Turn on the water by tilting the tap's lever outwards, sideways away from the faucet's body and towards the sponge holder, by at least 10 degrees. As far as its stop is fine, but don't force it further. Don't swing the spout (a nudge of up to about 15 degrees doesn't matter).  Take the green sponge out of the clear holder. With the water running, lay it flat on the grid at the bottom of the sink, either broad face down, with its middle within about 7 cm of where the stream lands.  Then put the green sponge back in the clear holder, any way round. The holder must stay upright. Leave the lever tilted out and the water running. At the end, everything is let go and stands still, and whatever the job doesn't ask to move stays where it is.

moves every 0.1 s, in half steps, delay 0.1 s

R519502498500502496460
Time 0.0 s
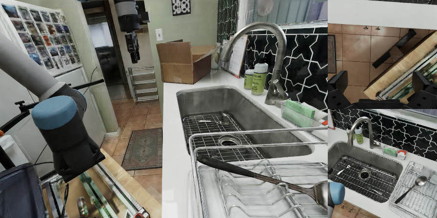C526 R470522413500600499503499400085

R535506497501506494460
R577514492501514485460
R605522488502518481460
R632528483501522474460
R637528483501524474460
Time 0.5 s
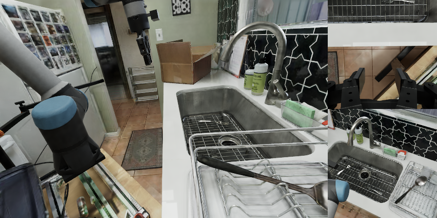C526 R485523412511599500495501400034

R639530482501524474473
R637530481503524475489
R637530481503524475500
R637530481501524474500
R637530481501524474500
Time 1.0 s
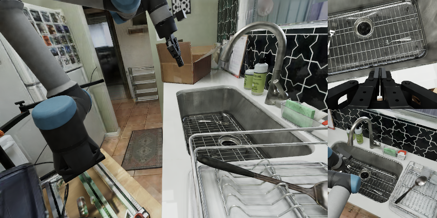C526 R518529408533594498477506403001

R637528481501524474499
R639528482503524475499
R639528482503524475499
R639526482502524472499
R639526482502524472499
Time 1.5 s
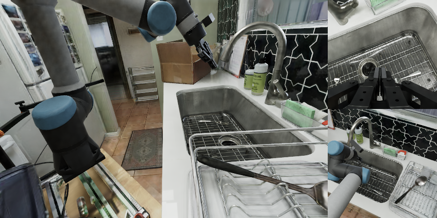C526 R550534405552585492461515409001

R635526482501524474499
R630526482502524477499
R597520486501518483499
R567516490502512487499
R528508493500504496499
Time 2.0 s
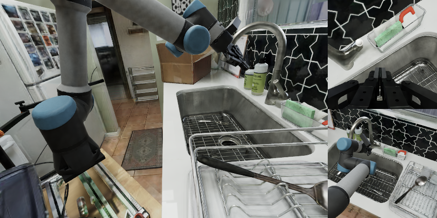C526 R578539402565574483450525417001

R512506494
R500504496
hold
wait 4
R509506504507504503499
R519510511514510507499
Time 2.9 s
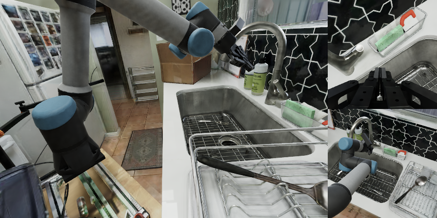C526 R581539401566573483450525418001

R543520522533520515499
R560528533546526524499
R575534538557532529499
R578536541557532529499
R578548537552530527499
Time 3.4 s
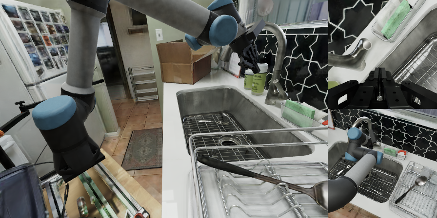C526 R592545407551586497431538439001

R577560534546526524499
R564570519527516513499
R550572506513508506499
R531548486
R526524473
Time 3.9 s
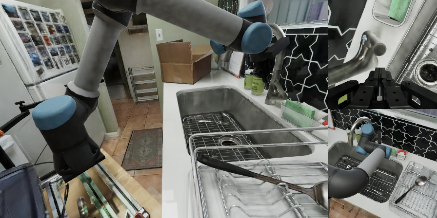C526 R607559412540591513418542460001

R522506464
R520506463
R516504466
R515504469
R510502483
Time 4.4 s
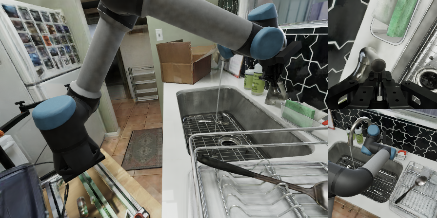C526 R611561404540591513418542460001

R505500494
hold
hold
hold
R491482500
R481464498
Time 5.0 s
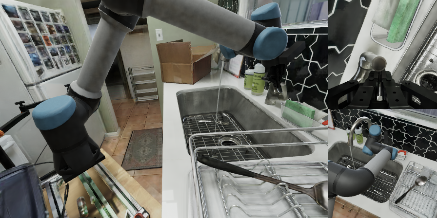C526 R612561403540591513418542460001

R476440491499502502535
R475428484497504505535
R507452448496516522533
R540484415494528537520
R563540399492540549507
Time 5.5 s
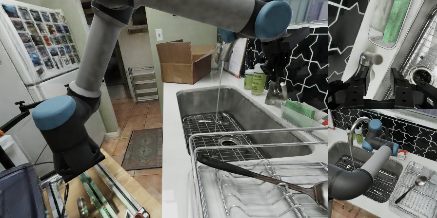C526 R610551397532594509412533465032

R557576408492542554500
R540580435494532541500
R526560455495522529500
R512528479497510512500
R507510490499506506500
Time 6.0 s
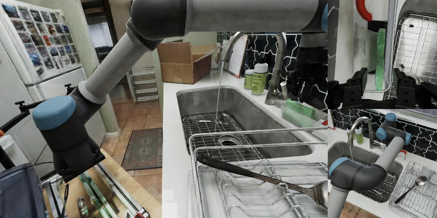C526 R620564381501600500401501487036

hold
hold
hold
hold
R500516496
R501530494500502500500
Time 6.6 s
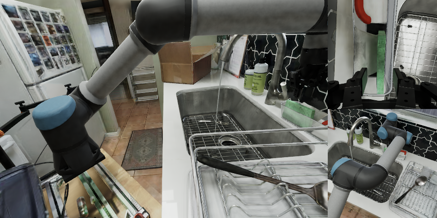C526 R621565380500600500401500489036

R499540493
R500540496500502500500
R499538497
R498536499
R498528499
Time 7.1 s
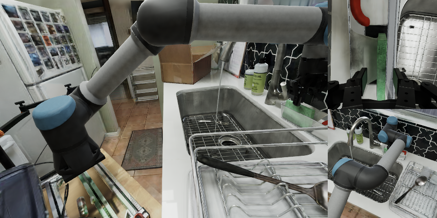C526 R621573379500600500401500490036

R498522499
R498512499499502502464
R498506499500502500464
R498504499500500500466
R499502502500498500482
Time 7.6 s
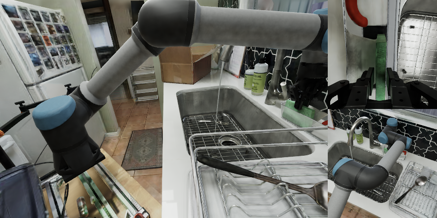C526 R621576379500600500400500491012

hold
R499498502500500500494
R499500502500500500494
R499500502500500500494
hold
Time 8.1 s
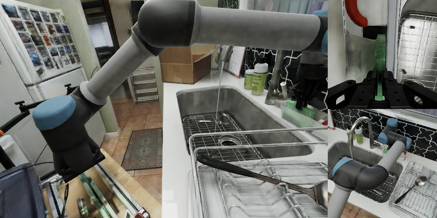C526 R621576379500600500400500490006

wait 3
R502476501
R502452501
R507410499
R513386495
R514392493
R512418494
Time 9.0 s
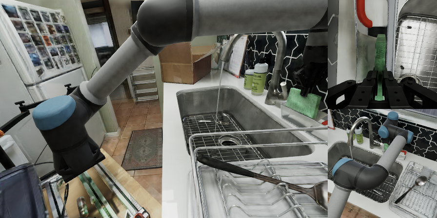C526 R622561379499600500400499490006

R506462496
R504486495
R502504496
R502504496
R501504498
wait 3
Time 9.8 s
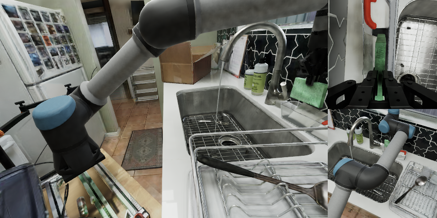C526 R623553378500600500400500490006

hold
R485500484
R472498471501502503494
R439496447502508505494
R419492433504510506494
R404516465506518510494
R406538511508524515494
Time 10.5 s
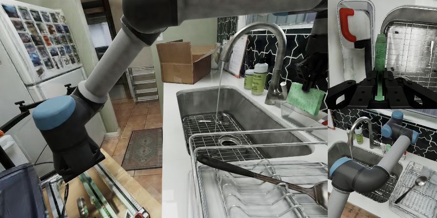C526 R611555369495600502400495495006

R417564567511530519494
R429570590510530520494
R435576609511530519494
R437578610510530520494
R436582611510530520494
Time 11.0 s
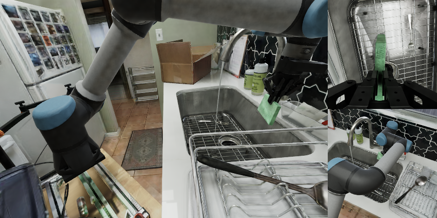C526 R594571384482598512404480517006

R437582610510530520494
R435584609510530520494
R435586609512530521494
R434588611512530521494
R434588611512530521494
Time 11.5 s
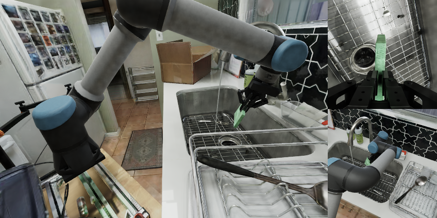C526 R579590408471592527415462537006

R435590609511530523494
R438592608512532526494
R440600602513538528494
R442604599514542531494
R450608582516546532494
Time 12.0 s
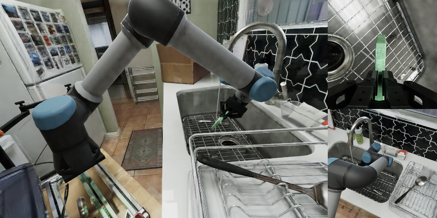C526 R566612432463582545437443553006

R458606571517546535494
R471584544513534524494
R480560528507518514494
R489538515503506504494
R491534514
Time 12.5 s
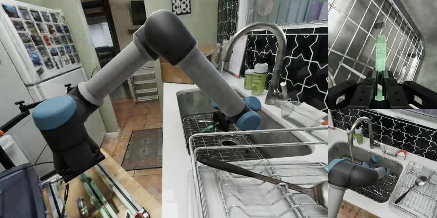C526 R559631444463570562464428560006

R494520508
R496510505
R496500503
R496500503
R498500504
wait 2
R499498502500500500540
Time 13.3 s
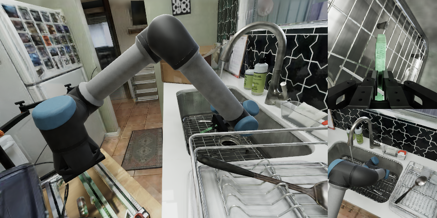C526 R558634445464569562465428560006

R499498502500500500540
R499500502500500500540
R500498500500498500540
R500498500500500500540
R500500500500500500540
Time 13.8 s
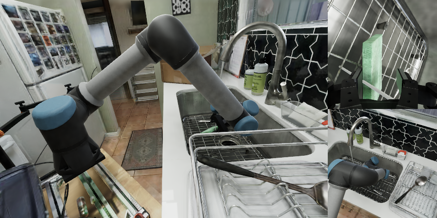C526 R558634445463569562465428560051

R500500500500500500528
R500498500500498500515
hold
hold
hold
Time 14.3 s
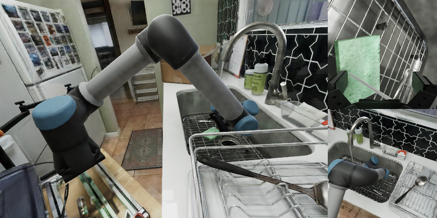C526 R558634445463569562465428560085

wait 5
R505502504489498499500
R508504506478496500500
R513506515453490502500
R517508519437486503500
R521510525424482502500
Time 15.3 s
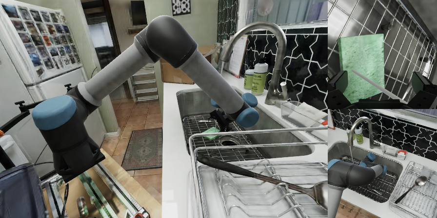C526 R560635447460580546462440571085

R522512524422482501500
R521512525423482503500
R520512523423484503500
R514512518444488502500
R508512511460492501500
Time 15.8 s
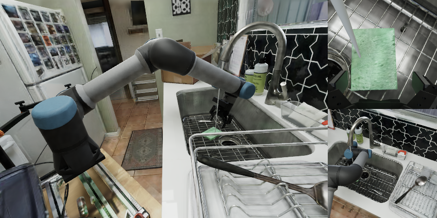C526 R565636452457589487451489587085

R503510504482496500500
R499508502491500500500
R496506498
R497504501
R498504499
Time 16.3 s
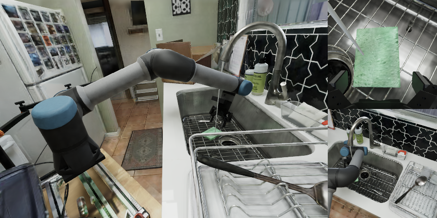C526 R566637453457587474449501586085

R498504499
R498504499
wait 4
R499508497
R498514495502498501500
R498520490
R499522488
R499524488499498502500
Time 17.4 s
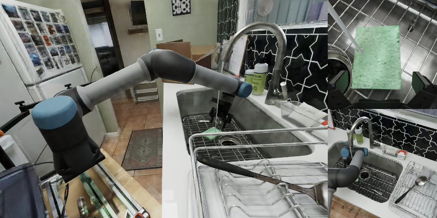C526 R566639453457587475449500586085

R496524489
R494526490
R493526492
R494522493
R494518493
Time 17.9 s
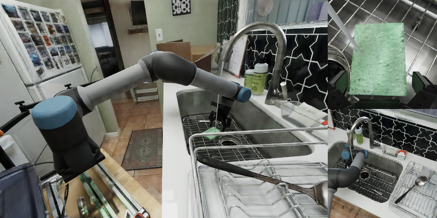C526 R564645451457586474448499585085

R498510495
R500504496
R502500496
R502500496
R502500496
R502500496
hold
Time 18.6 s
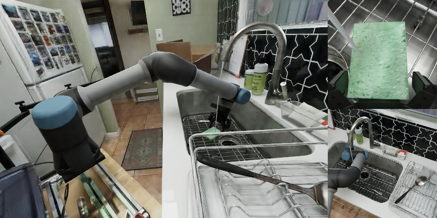C526 R564647451457586474448500585085

hold
hold
R501500498500500500460
R501500498500500500460
R500500500500500500460
R500500500500500500460
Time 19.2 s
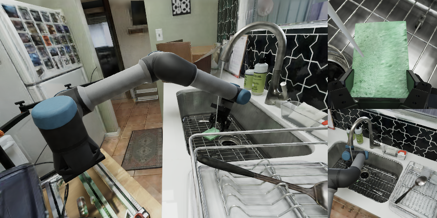C526 R564647450457586474448500585067

R500500500500500500460
R500500500500500500460
R500500500500500500460
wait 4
R500482500
R500464500
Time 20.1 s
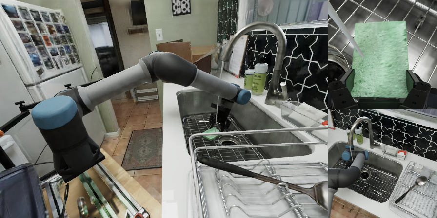C526 R564646450457586474448500585066

R500450500
R502448501
R504462502
R504478502
R504490502
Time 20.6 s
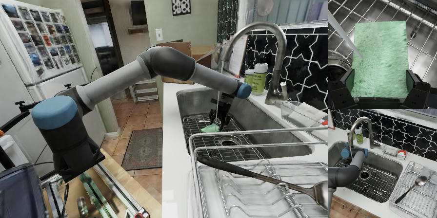C526 R563639450456586474448499585066

R504492502
R505490503
R505490503
R504492502
R502496501
hold
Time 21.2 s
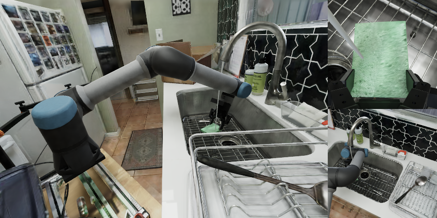C526 R564638450456586474448500585066

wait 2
R498496481502502496490
R498492462503502493490
R496482416506506487490
R496476383508508484490
R493470357510510478490
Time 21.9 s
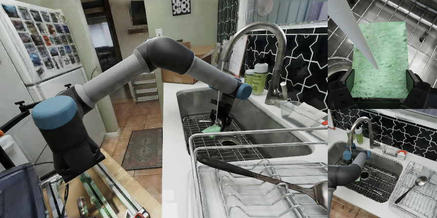C526 R563636440461589477450500587066

R496466354511510477490
R504450360512510475490
R516434368513512473490
R532408391515514467490
R543392410516516466490
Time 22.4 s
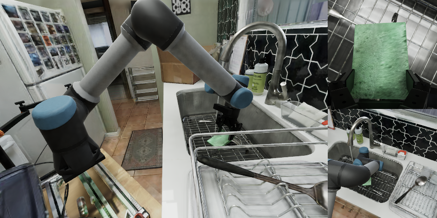C526 R564625409478597489458501591066

R554378433516516466490
R558374443515514467490
R561372451516514466490
R561372451518514467490
R561372451518516467490
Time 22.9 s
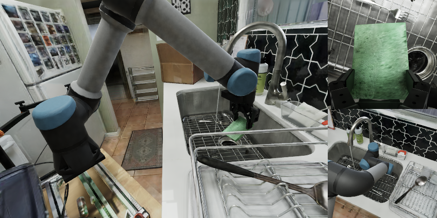C526 R577596394505600503469499595066

R562372449517516468490
R562372449516516466490
R563372450516516466490
R576378452518516462490
R588386455520518463490
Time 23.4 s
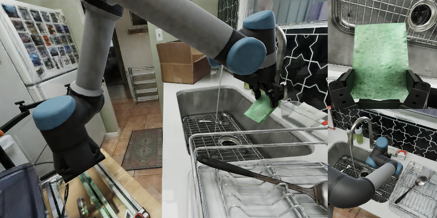C526 R592567382533593514480492598066

R612412465522518459490
R626432471520520458490
R606466482515516467490
R575482487511510477490
R536500495507504490490
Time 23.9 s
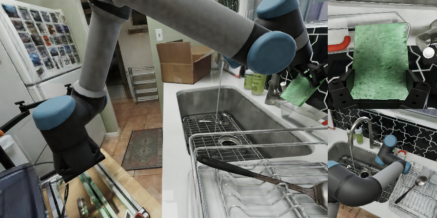C526 R615549375561577520490483598066

R516504499
R502508501
R502508501
R502508501
R502508501
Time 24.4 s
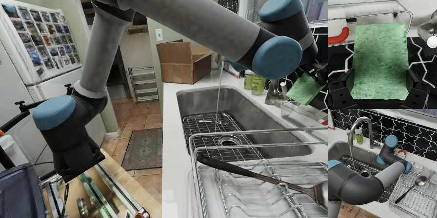C526 R618548375564574521491481598066

R502504501
hold
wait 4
R519506502
R538508505
R557526507
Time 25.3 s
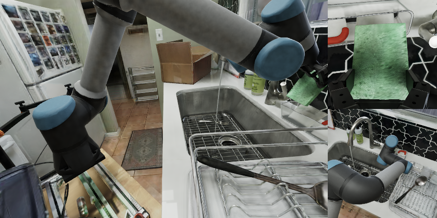C526 R620550375564574521491481598066

R561540507
R535564506
R505574503
R485578499
R485574499
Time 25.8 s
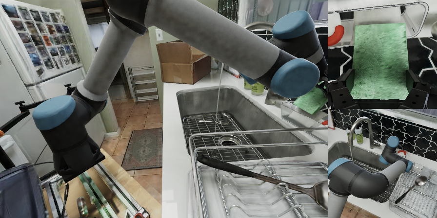C526 R628561376564574521491481598066

R487558498
R490546498
R492532498
R494526499
R495514497
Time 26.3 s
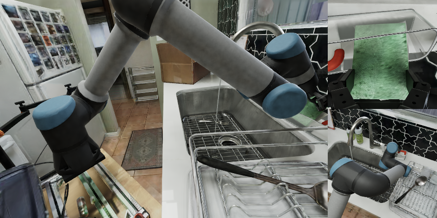C526 R626572376564574521491481598066

R496508498
R496506498
R498504499
R498504499
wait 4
R498500499499500502519
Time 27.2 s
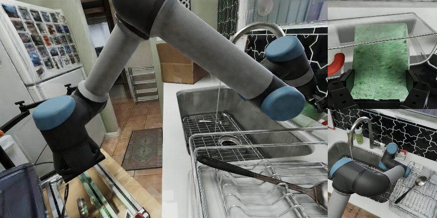C526 R626573376564574521491481598066

R498500499499500502519
R500500500500500500519
R502496501501500498512
hold
hold
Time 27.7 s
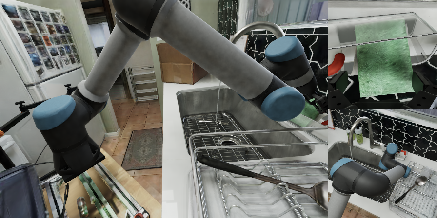C526 R626573376564574521491481598085

hold
hold
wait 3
R487484494
R476470491
R452442484
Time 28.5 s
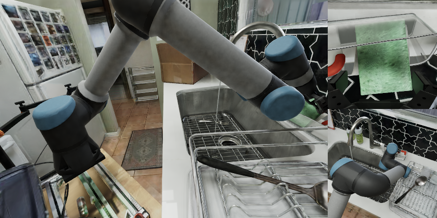C526 R625572375564574521491480598085

R440424482
R442428482
R458444487
R479472492
R492486498
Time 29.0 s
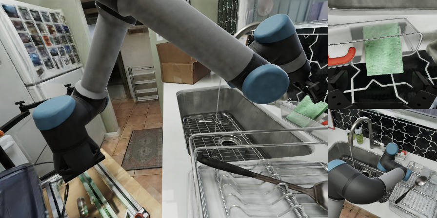C526 R614559372564574521491480598085

hold
hold
hold
hold
hold
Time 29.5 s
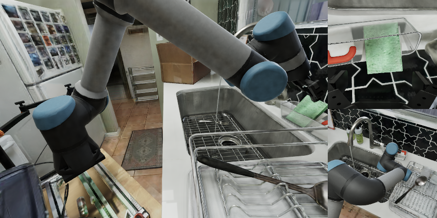C526 R613559371564574521491480598085

hold
hold
hold
hold
hold
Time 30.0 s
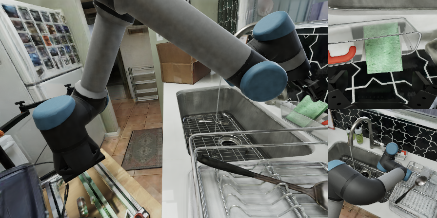C526 R613558371564574521491480598085

hold
hold
hold
hold
hold
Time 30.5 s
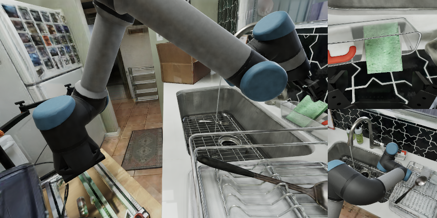C526 R613558371564574521491480598085

done
